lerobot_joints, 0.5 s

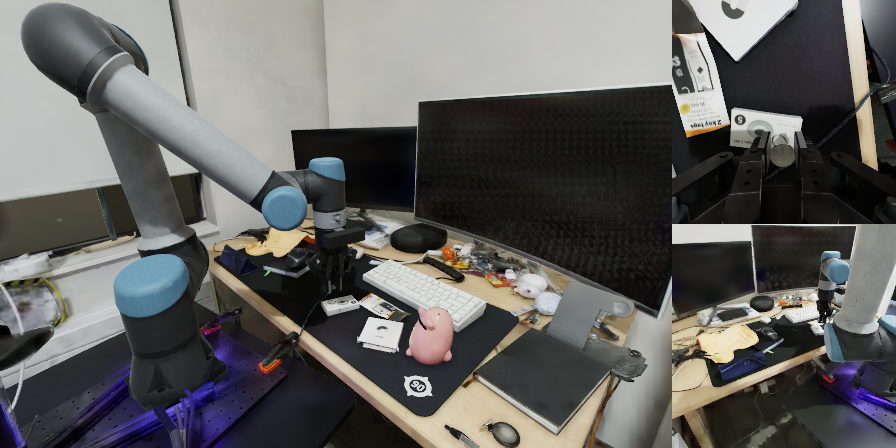R joints -223 -96 138 -132 -90 72, 342 -140 86, 0 0 -100, -90 43 0, 21. Camera -215 -576 487, 75 57 -33, 59 -81 -4
{"j1.pos": -223.3, "j2.pos": -96.2, "j3.pos": 138.2, "j4.pos": -131.9, "j5.pos": -90.0, "j6.pos": 72.0, "grip.pos": 25}

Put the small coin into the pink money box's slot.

{"j1.pos": -230.9, "j2.pos": -91.2, "j3.pos": 128.6, "j4.pos": -127.5, "j5.pos": -90.0, "j6.pos": 94.4, "grip.pos": 0}
